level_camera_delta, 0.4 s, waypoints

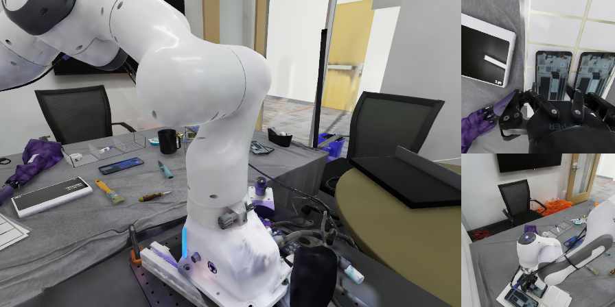R -727 422 526, 1 100 -1, -43 0 -90, 76. Camera 433, 0 38 92, 100 0 0

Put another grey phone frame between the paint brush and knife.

R506451504500500500512
